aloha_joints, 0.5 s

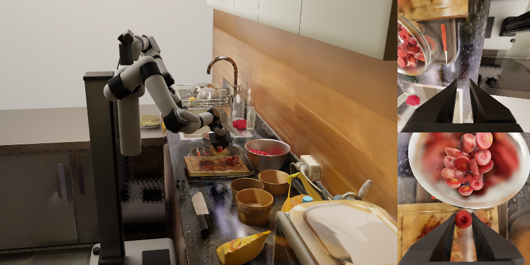R joints -33 37 -57 -109 0 39 -45, 414 14 85, 5 50 -86, 100 1 7, 32. L joints -73 72 -104 -143 11 58 -23, 232 173 159, 13 1 -99, -99 -1 -13, 24. Camera 61 -1807 846, 13 93 -34, 99 -14 0
[-1.281, 1.265, -1.816, -2.504, 0.199, 1.018, -0.408, 0.27, -0.584, 0.654, -1.001, -1.910, 0.008, 0.673, -0.788, 0.35]

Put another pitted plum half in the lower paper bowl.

[-1.281, 1.265, -1.816, -2.504, 0.199, 1.018, -0.408, 0.27, -0.703, 0.908, -0.989, -1.976, 0.027, 0.623, -0.919, 0.35]
